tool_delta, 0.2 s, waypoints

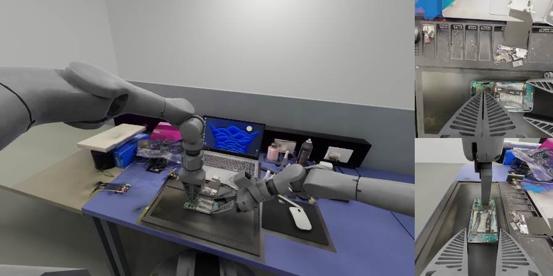R 63 568 488, -74 64 19, 24 0 97, 66. L -36 564 518, 0 100 0, 97 0 -23, 0. Base. Camera 594, 2 46 89, 100 -5 0

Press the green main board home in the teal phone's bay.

R500500501500500500496 L500500501501500501500 B500500500
